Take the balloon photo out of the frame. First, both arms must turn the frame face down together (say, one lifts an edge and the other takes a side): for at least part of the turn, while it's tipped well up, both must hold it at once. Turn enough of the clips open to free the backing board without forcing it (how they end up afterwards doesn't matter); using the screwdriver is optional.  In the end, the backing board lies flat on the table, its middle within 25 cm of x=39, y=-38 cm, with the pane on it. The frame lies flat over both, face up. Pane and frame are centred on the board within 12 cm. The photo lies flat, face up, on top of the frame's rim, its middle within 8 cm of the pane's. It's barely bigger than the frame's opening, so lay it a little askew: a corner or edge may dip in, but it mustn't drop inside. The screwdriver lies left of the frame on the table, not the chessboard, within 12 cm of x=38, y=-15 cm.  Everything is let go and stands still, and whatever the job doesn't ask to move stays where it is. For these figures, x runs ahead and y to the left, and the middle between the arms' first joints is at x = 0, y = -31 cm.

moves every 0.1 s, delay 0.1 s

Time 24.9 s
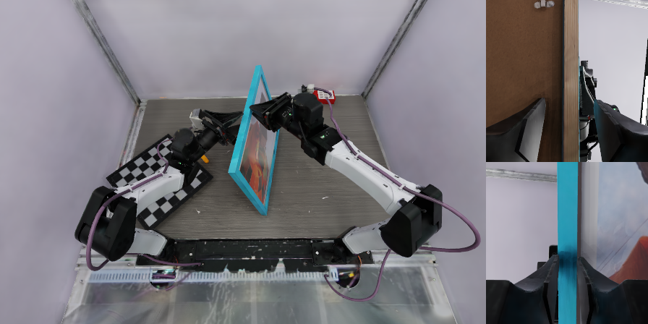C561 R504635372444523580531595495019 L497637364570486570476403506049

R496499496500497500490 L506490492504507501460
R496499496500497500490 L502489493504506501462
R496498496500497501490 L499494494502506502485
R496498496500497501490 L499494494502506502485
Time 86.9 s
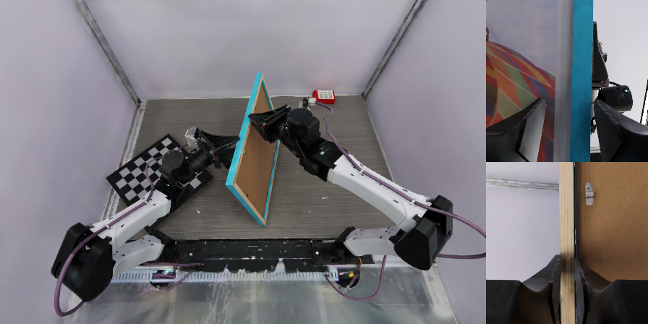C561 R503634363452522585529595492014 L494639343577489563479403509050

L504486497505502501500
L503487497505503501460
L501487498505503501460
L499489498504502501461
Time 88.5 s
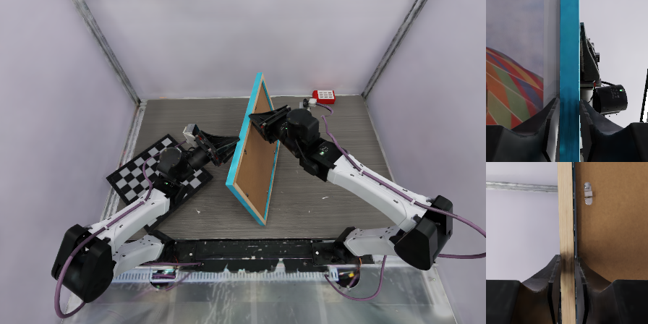C561 R503634363453522586528596491015 L493637344577487562479402506020

L502500497
L501500498
L501500498
L501500498
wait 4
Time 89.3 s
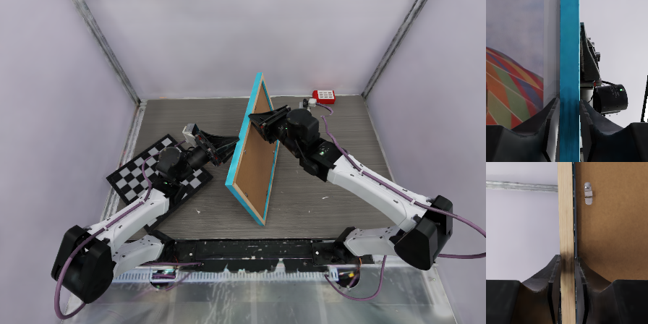C561 R503634363453522586529595491015 L493637343578488562480402506020

hold
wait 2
R499496501500500501490 L500498498499502499490
R497491501 L498497498498503498490
R493486503501501502490 L494493498498503498490
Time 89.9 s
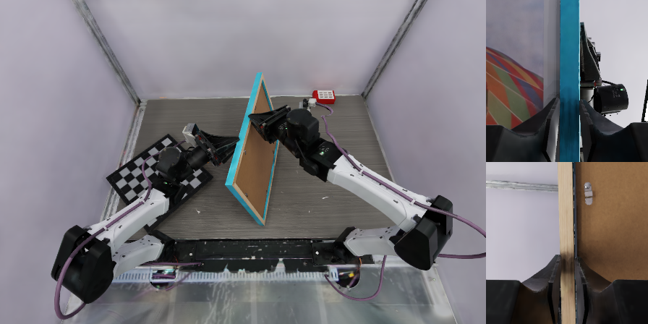C561 R503634363453522585529595492015 L493637343578488561480402506020

R490480505501502504490 L491490499498504497490
R485476508502503505490 L486487500498504497490
R483473509503503507490 L484484500498504496490
R481471509503504509490 L481485500498504497490
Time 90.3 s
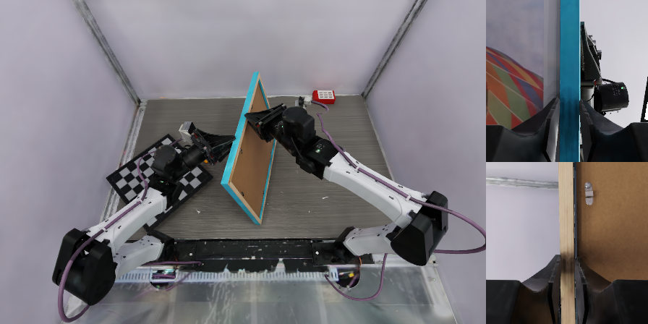C561 R498634364451522585529595492014 L488636345579489561481402506020

R479469509504504510490 L480487500498505498490
R477468511505505511490 L478485501499504499490
R476467512505505512490 L476484501500504499490
R475468512505505513490 L476483502501503500490
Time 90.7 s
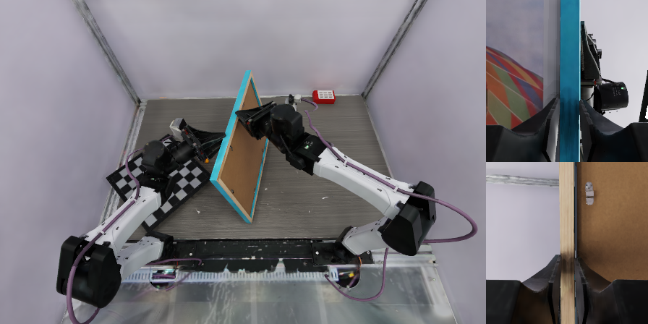C561 R491633366451521584527596492014 L481635347580490560483402507020

R475468511505505514490 L475483502502503500490
R476470511505505514490 L476484502503502500490
R477472511505505514490 L476485503504502500490
R479475511505505513490 L478487504504501500490
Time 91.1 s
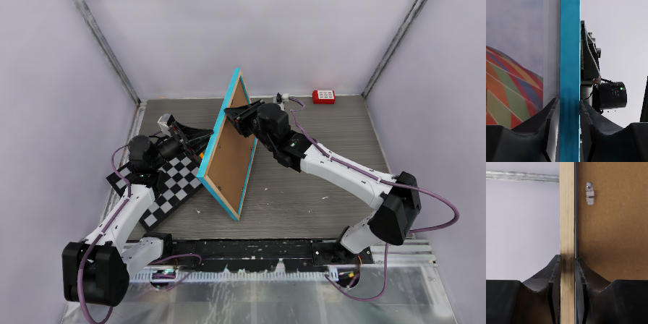C561 R483632367448517584522597494014 L473634348580492559486401506020

R481477511505506513490 L480488506504501500490
R485481511504506512490 L483490506504500500490
R487484510503506511490 L484491507505499499490
R491492509502506509490 L488496507502499498490
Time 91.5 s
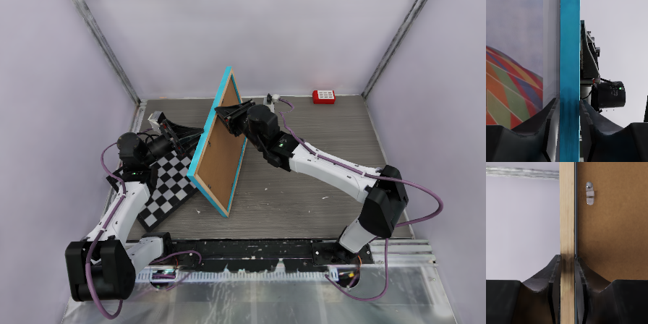C561 R476633369447512584518598497014 L466634350581493559489401504020

R494499508500506506490 L491501507500499498490
R498499507499506505490 L494501506
R499499506499506505490 L496501505
R500501506498506504490 L497501505
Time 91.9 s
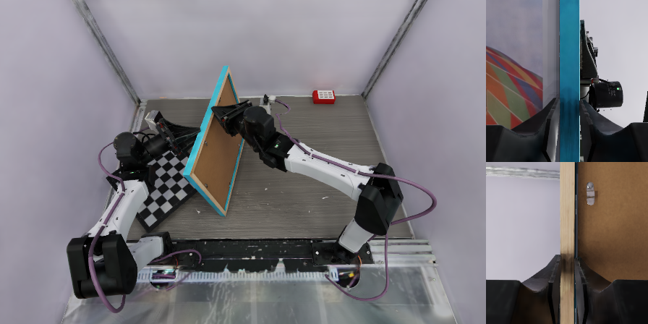C561 R475633369448511584516599497014 L465634350581493558489401503020

R501502506498506503490 L497501505
R500499504498504503526 L497501505
R500495503498503504526 L497501505
R516494500498504503524 L497501505499498498490
